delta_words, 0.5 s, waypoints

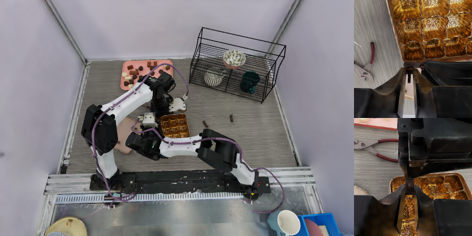R -103 832 404, 9 20 98, 98 -18 -6, 14. L -94 823 435, 19 98 2, 1 2 -100, 12. Camera 939, -1 89 45, 100 1 0

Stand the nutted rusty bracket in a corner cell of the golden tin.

R right 2 up 1 away 1 tipaway 0 close 14 L left 2 up 4 near 2 tipaway 5 cw 19 tipleft 1 close 12
